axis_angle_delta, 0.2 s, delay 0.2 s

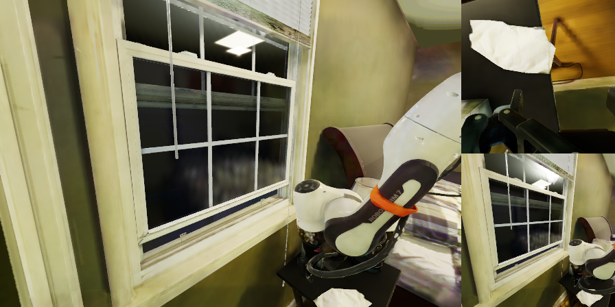R 434 -41 193, -7 -27 -96, 20 94 -28, 83. Camera 228 538 711, 74 -64 -20, -65 -76 1

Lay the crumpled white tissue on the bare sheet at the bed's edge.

position: 0.1 -1.6 -1.4; rotation: -0.98 -0.22 0.03 1.3
